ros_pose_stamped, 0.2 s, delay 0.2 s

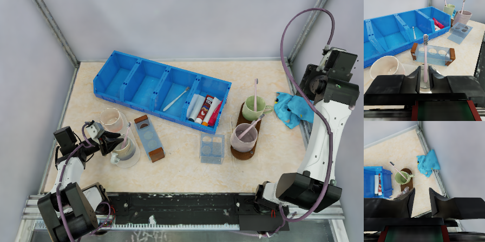R 310 -433 315, 67 -28 -69, -38 -92 0, 42. L 243 247 121, 59 -79 -18, -80 -60 3, 21. Camera -159 -26 964, 49 2 -87, 0 -100 -3
right_pose: {position: {x: 0.3100, y: -0.4325, z: 0.3155}, orientation: {x: 0.902, y: -0.179, z: 0.386, w: 0.077}}
right_gripper: {position: 0.0420}
left_pose: {position: {x: 0.2426, y: 0.2473, z: 0.1207}, orientation: {x: 0.692, y: -0.333, z: 0.569, w: 0.295}}
left_gripper: {position: 0.0211}

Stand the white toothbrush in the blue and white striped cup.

right_pose: {position: {x: 0.3099, y: -0.4325, z: 0.3154}, orientation: {x: 0.902, y: -0.178, z: 0.386, w: 0.077}}
right_gripper: {position: 0.0421}
left_pose: {position: {x: 0.2414, y: 0.2597, z: 0.1458}, orientation: {x: 0.695, y: -0.336, z: 0.563, w: 0.296}}
left_gripper: {position: 0.0220}
